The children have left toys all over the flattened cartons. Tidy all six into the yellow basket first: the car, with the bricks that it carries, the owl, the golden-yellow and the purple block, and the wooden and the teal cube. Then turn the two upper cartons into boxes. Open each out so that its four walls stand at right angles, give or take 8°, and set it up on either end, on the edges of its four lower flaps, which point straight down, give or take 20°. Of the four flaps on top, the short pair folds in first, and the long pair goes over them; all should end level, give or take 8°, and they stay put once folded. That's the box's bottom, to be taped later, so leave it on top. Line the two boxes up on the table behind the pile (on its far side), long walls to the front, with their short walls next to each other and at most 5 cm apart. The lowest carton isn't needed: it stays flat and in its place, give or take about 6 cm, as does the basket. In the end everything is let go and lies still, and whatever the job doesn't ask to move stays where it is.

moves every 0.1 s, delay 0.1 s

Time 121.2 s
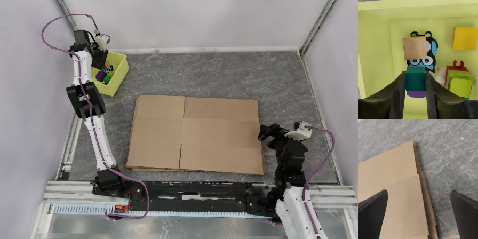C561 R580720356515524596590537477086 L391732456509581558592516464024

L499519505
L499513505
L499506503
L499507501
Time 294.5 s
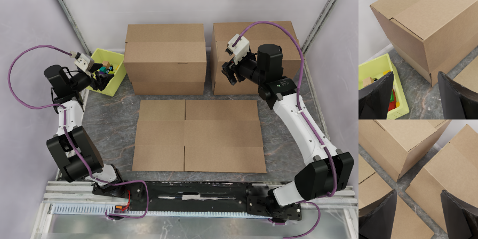C561 R534670397446532578572469562060 L420683408565509576574517435060

R504494483 L502500489499502499500
R505494483 L502500489
R505495483501499499500 L502501489499502499500
R504495485 L500499492
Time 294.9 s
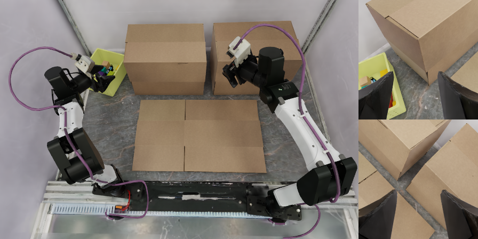C561 R534670395446531578572469562060 L421683407565509575574517434060

R503496488 L500499493
R502495491 L499499494
R502496492 L499499494
R502496492 L499499494
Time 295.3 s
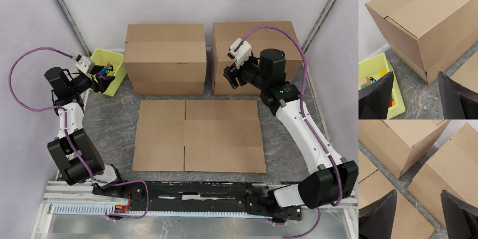C561 R535670393446531578572469562060 L421683406565509575573517434060

R502496492 L500499495
R502496492 L501499496
R502498494 L501500498
R501500497
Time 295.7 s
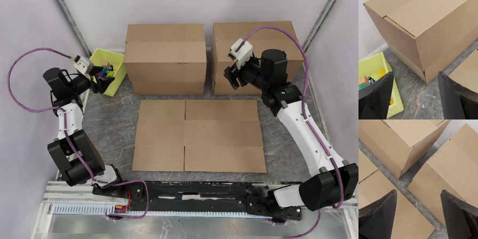C561 R535669392446531579572469562060 L421683405566509574573515433060

R500503499
R500504501
R500503501
R500502502
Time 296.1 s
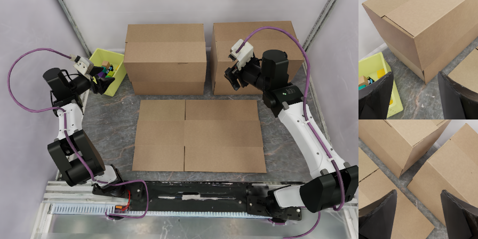C561 R535668391446531578572468562060 L421683404567509574572515433060

R500502502
R500502502
R500502502
R500501502
R500501502
R500501502
R500501502
R500501502
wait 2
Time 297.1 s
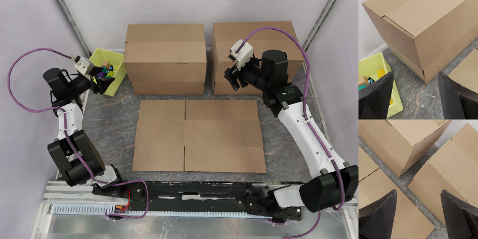C561 R535668391446531578571468562060 L421683404567509574572515433060

hold
hold
hold
hold
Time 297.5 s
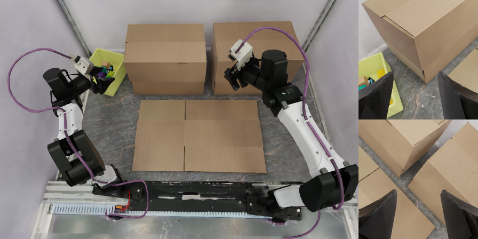C561 R535669391446532578571468563060 L421683404567509574572515433060

hold
hold
hold
hold
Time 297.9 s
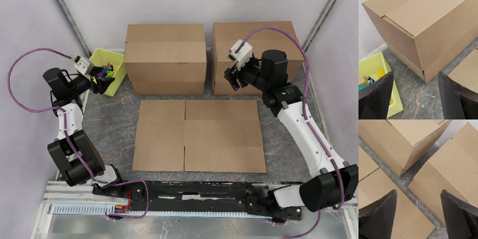C561 R535669391446532578571468563060 L421683404567509574572515433060

hold
hold
hold
hold
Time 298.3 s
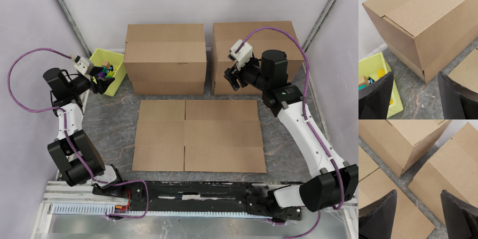C561 R535669391446532578571468563060 L421683404567509574572515433060

done
